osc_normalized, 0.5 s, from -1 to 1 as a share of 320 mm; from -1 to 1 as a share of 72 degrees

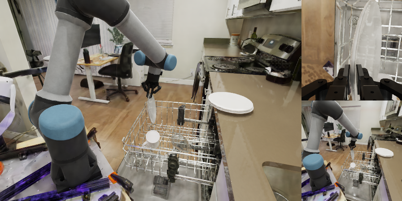R 524 273 -45, -13 14 -98, 67 -72 -19, 8. Camera -28 -493 375, 53 73 -44, 81 -59 0

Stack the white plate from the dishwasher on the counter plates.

[-0.001, 0.002, 0.057, -0.083, -0.108, 0.026, 1.00]
